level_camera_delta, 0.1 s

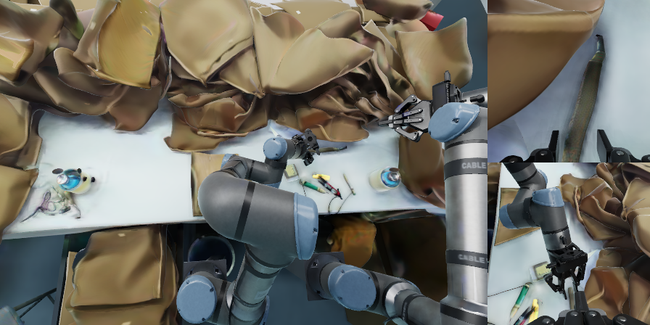R 418 596 300, -62 77 15, 7 -14 99, 0. L 319 961 350, 63 73 24, 36 -1 -93, 39. Camera 988, 3 96 29, 100 -3 0

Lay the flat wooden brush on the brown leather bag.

R500500500500500500500 L499505501501499500501
